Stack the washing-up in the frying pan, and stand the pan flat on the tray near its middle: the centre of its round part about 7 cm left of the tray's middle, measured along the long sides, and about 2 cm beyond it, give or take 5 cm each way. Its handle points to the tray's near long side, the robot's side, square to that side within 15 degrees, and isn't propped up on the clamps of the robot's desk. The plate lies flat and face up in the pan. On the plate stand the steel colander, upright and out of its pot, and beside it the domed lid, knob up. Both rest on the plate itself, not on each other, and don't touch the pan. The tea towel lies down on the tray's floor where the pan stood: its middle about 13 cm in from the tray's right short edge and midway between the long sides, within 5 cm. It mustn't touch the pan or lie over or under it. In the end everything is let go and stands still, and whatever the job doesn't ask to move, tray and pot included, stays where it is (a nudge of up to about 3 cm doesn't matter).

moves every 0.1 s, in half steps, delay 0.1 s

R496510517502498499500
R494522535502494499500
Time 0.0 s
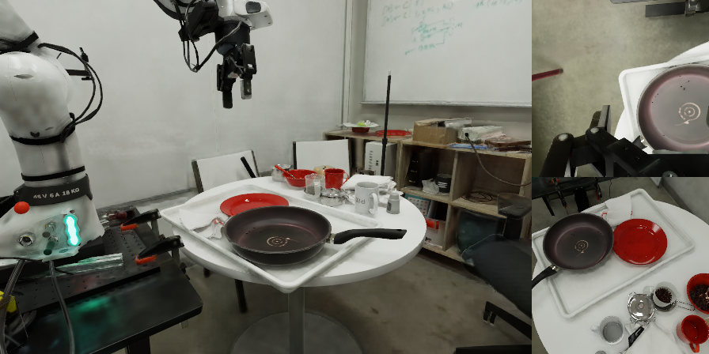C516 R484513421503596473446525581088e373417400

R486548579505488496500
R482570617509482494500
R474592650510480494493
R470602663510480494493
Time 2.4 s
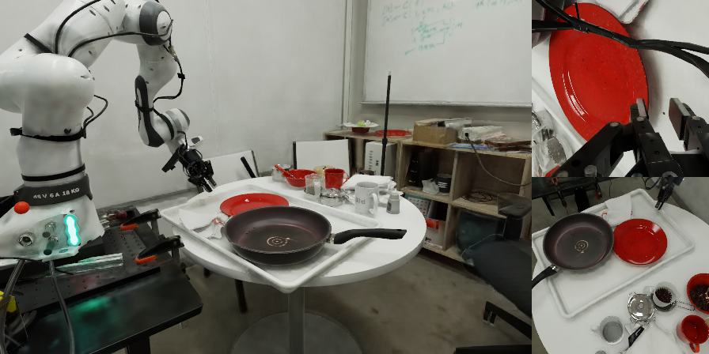C516 R444598537561574470433568531027e411459476

R526498526498500490500
R524490516499500492500
R518488512499500492500
R514490509500500494500
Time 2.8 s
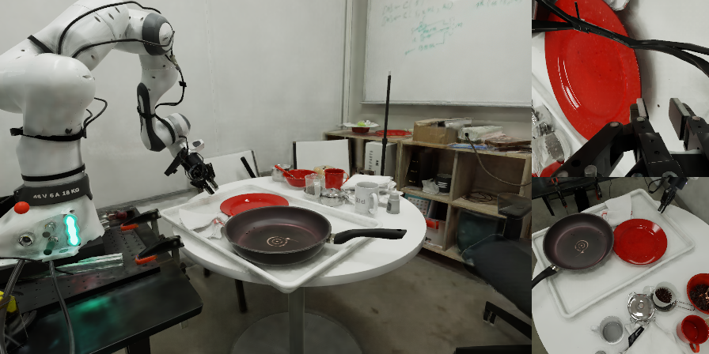C516 R446599539562572469435569531027e410463478

R509492507
R504496505
R501500504
hold
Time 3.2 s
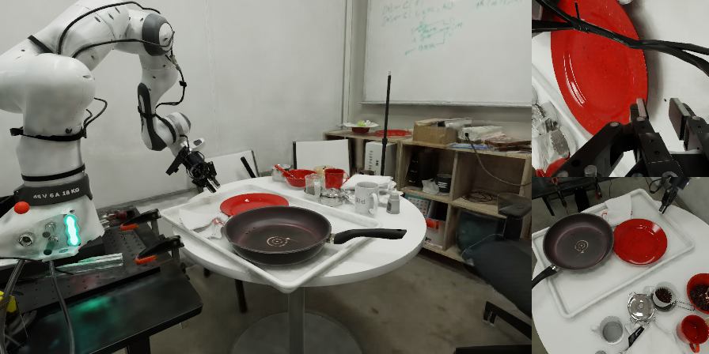C516 R447598540563571469436570531027e410463479

hold
hold
hold
hold
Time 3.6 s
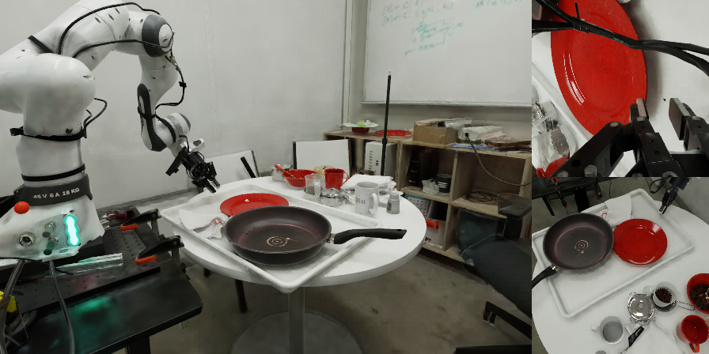C516 R447598540564571469436571531027e410464479

hold
R510508494
R520516490
R539536480
R554554474
R554562474
R551562477504500505500
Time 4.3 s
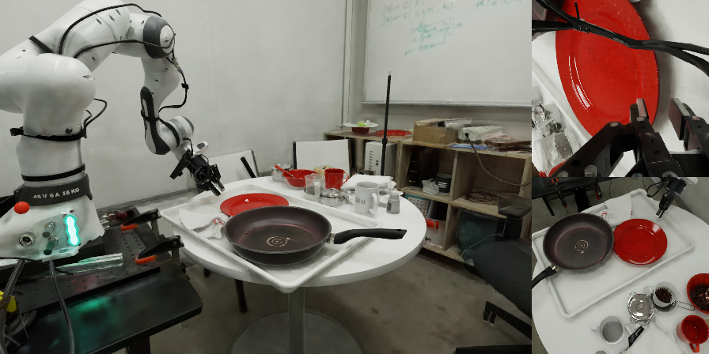C516 R454602536565568468438573529027e411466479

R537550485504500505500
R526540494507500506500
R512526502507500506500
R504518505507500506500
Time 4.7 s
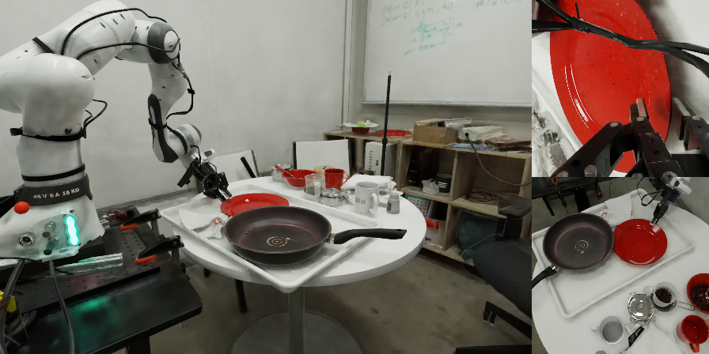C516 R460608534566568467438573528027e414469480

R498512505507502506500
R498510505507500506500
R498510505507500506500
R498510501504502505500
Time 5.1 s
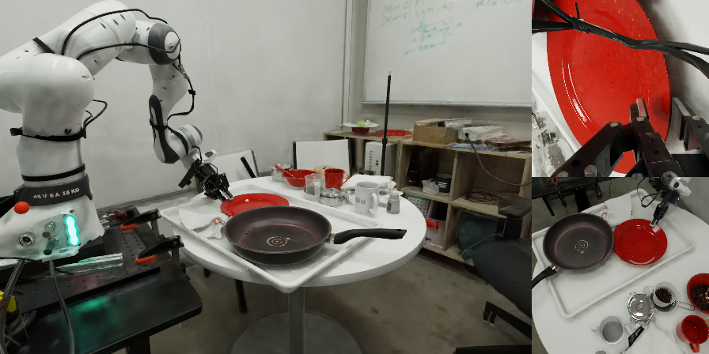C516 R460608534565569468437572529027e414470480

R499506498503502503474
R497504497501500502474
R495502498501500502477
R497500497500500500486
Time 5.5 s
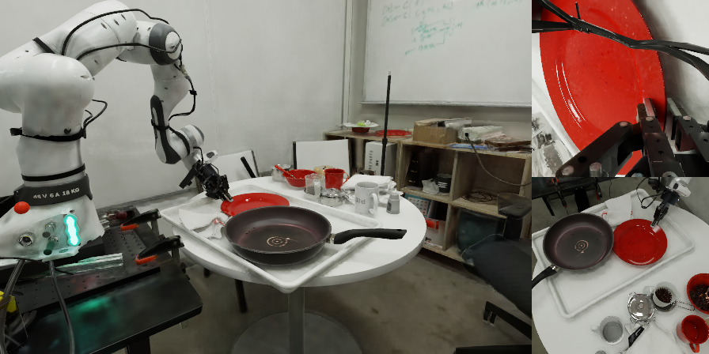C516 R460610535564571469436571531013e415470480

R497498497500500500488
R497498497498500501488
R497500497498500501488
R496500495
R497498497
R497498497
R497498497
R489482504497500497490
R481464512495500493490
R473428524492500486490
R469396536489500478490
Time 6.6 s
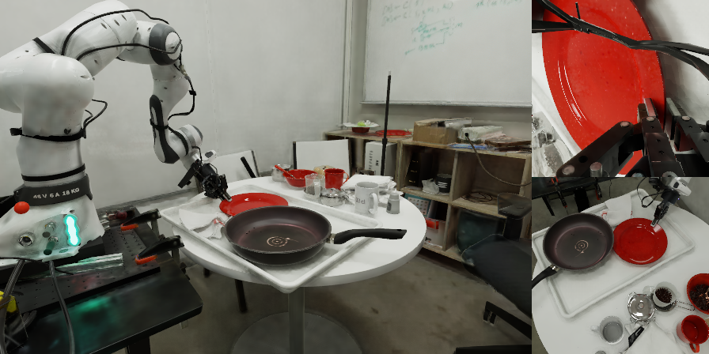C516 R458607535565569468438572530012e414469480

R472360537486500471490
R474336532484500465491
R482350520486502469494
R489374511487502477500
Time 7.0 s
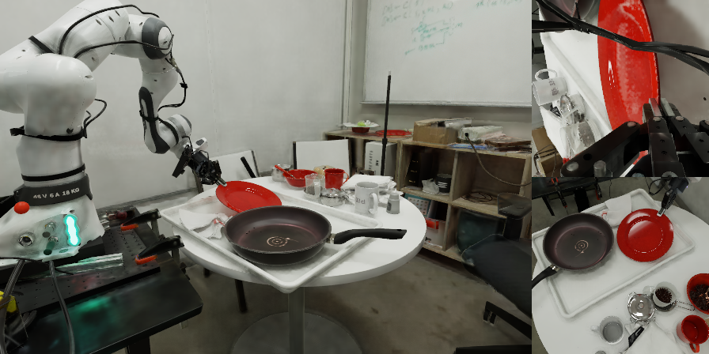C516 R455592539574558466448581525004e408465480

R501414502490504485500
R507444497492504490500
R511464496493504494497
R509472496494504496497
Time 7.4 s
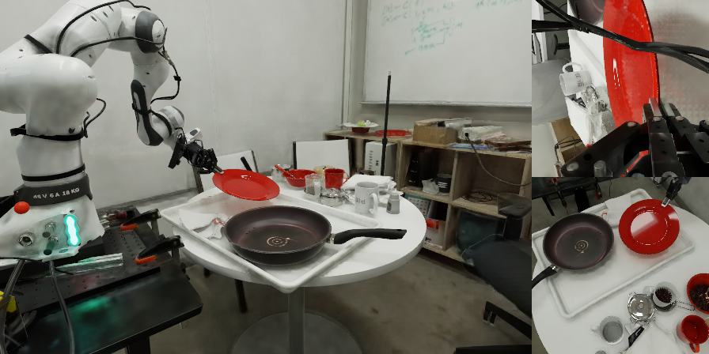C516 R453582541578552465453585523004e404462479

R507472497494504496497
R506472498494504496497
R503474501495502498497
R500478504
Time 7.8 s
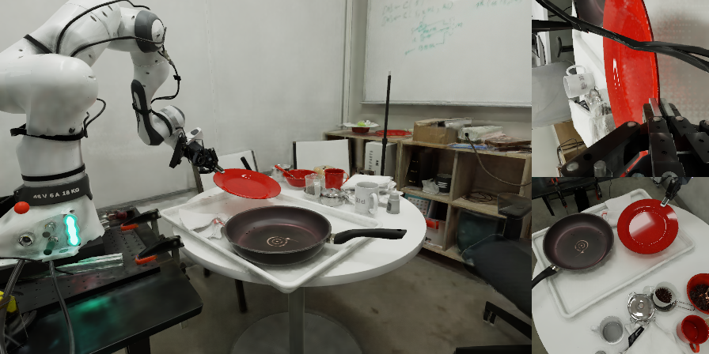C516 R455580540578551463455586522004e403461479

R500486504
R501494502
hold
R501506497
